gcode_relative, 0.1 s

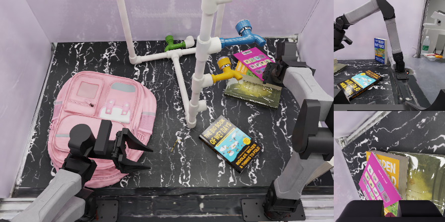R 480 -336 111, 53 -22 -82, -76 31 -57, 0. L 119 95 172, -11 -99 -1, -99 11 2, 52. Camera -175 17 953, 51 2 -86, 0 -100 -3

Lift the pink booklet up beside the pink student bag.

T1 G91 G1 X2.1 Y-0.8 Z-0.8
T2 G91 G1 X0.0 Y0.0 Z0.0 A0.0 B0.0 C0.0 S52.2
